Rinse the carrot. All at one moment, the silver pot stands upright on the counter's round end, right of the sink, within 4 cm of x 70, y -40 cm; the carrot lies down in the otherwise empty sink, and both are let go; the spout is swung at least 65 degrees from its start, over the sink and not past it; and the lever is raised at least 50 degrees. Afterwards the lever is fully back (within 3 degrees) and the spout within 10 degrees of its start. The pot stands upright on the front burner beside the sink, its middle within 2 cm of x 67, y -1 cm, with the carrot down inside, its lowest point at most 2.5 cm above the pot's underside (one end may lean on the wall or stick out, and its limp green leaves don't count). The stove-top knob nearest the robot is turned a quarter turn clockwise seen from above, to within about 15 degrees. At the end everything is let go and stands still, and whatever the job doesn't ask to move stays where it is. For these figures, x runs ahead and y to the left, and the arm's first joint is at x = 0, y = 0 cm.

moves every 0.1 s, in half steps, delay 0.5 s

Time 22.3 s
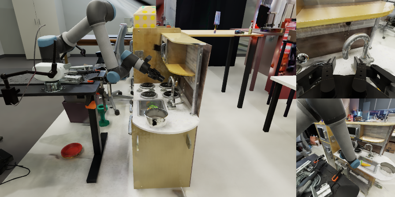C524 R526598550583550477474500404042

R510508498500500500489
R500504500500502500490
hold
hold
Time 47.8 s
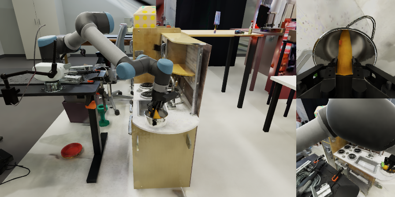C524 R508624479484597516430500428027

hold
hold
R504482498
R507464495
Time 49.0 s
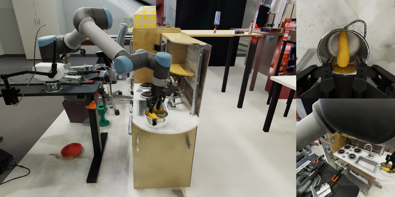C524 R508615476490599513430502429045

R500494497
R500496497
R500496497
R500496497
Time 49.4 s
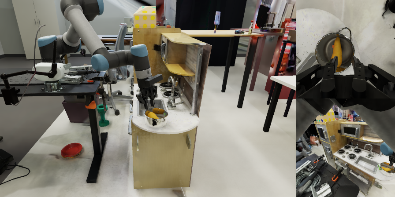C524 R501608471519598498431512429034

R498496499
hold
hold
hold
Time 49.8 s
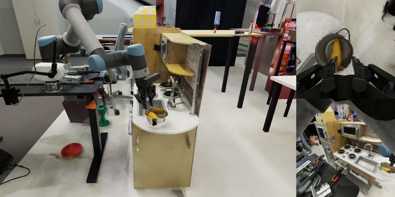C524 R500607470521598497431513429034

hold
R500522484
R499546470
R499578470
R499592483
R500584494
R500566497
R500536500500500500466
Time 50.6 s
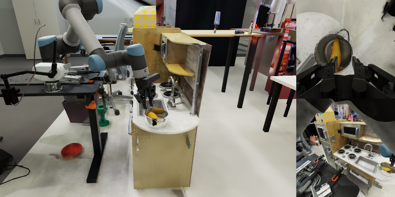C524 R500608469521598497431513429034

R500520500500500500466
R500508500500500500467
R499508502502498501481
R499508502502498501494
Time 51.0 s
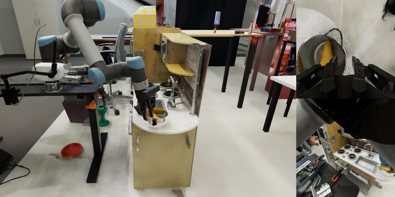C524 R500622465521598496431513429034

R499508502502500501494
R499508502500500500494
R497508503
R497506503
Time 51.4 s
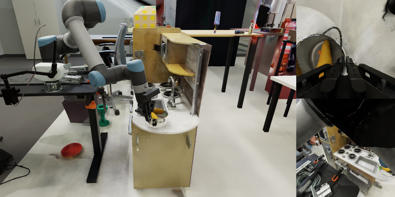C524 R500624465522598496431513429006

R496508505
R496508505
R496506505
R496506505
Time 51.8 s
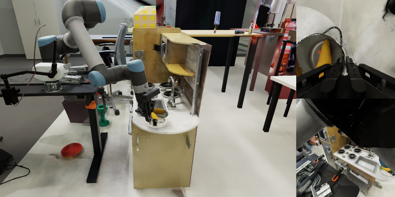C524 R500624465522598496431513429007

R496508505
R496508505
R496506505
R496506505
R496508505
R496508505
R497484503
R499462502
R496438536502506501494
R493430567502510501494
R488448613502516501494
R488472632500516500494
R486492649500518500494
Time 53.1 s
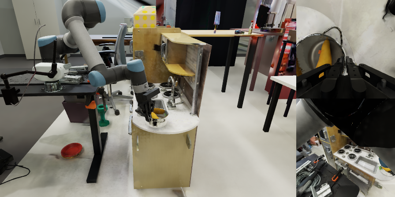C524 R500623465522598496431513429006

R486490649498518499494
R486490649498520499494
R486490649498520499494
R488490647500520500494
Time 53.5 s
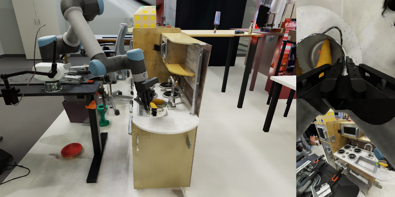C524 R499613478521598496426513434006

R486490646500518500494
R485490647500518500494
R485492647501518498494
R486492649501520498494
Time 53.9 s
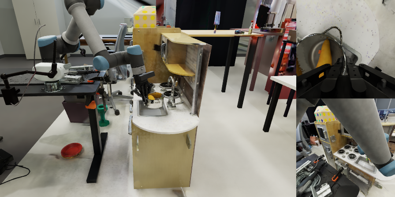C524 R496613505520598493419513443006

R486492649498520499494
R485492645498518499494
R484496642498518499494
R489520606500512500494
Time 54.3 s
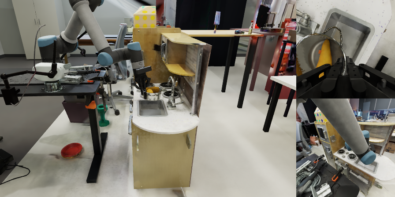C524 R494612528519598491413512452006

R495542574500508500494
R497546531
R500534516
R500514503500500500520
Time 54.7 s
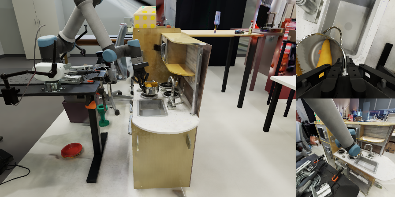C524 R491612557518598488407513464006

R502506501500500500520
R502500501500500500520
R502498501498498499510
hold
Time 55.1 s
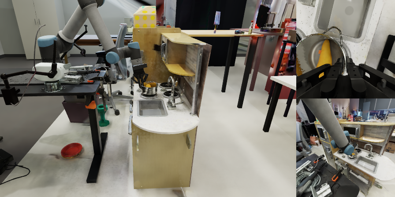C524 R489618570517598488406513469006

hold
hold
hold
R500482500
